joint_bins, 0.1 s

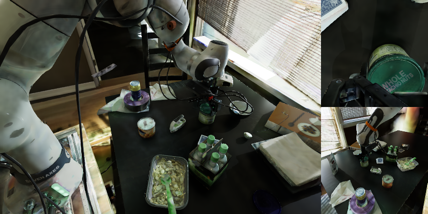R joints 6 47 -4 -95 4 142 -1, 676 29 75, 0 -1 -100, -4 100 -1, 84. Camera 156 -401 641, 39 66 -65, 86 -52 -1

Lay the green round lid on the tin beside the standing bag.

128 128 128 128 128 128 128 167
